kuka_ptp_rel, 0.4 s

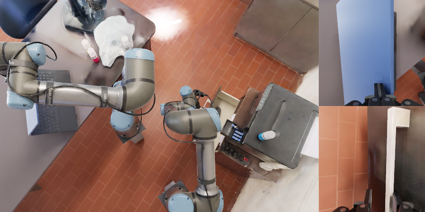R joints -30 -155 -93 -41 67 38, 480 97 356, 22 -45 -87, 38 -78 50, 31. L joints 57 -73 -84 -108 92 79, -232 563 1100, -6 2 -100, 92 -38 -7, 0. Camera 32 -33 2105, 13 19 -97, 82 -57 0

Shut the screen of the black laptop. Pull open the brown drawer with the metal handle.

R: PTP_REL {A1 0.42, A2 -0.03, A3 0.42, A4 -0.55, A5 0.13, A6 0.42}
R: GRIP(30.2)
L: PTP_REL {A1 -0.61, A2 2.14, A3 -3.54, A4 0.08, A5 -0.10, A6 -0.64}
